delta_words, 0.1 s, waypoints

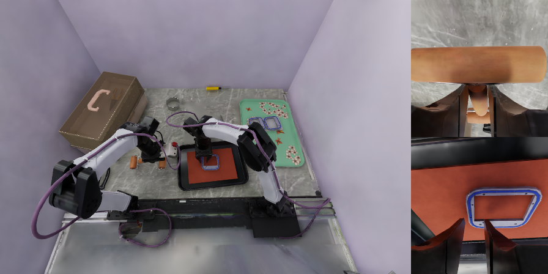R 9 831 353, 2 100 -2, 100 -2 4, 28. L -221 771 332, 25 97 1, 5 -1 -100, 23. Camera 862, 2 86 50, 100 -2 0

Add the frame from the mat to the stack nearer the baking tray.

R left 5 down 12 away 6 tipaway 1 ccw 1 tipleft 1 open 1 L near 1 tipleft 1 close 23
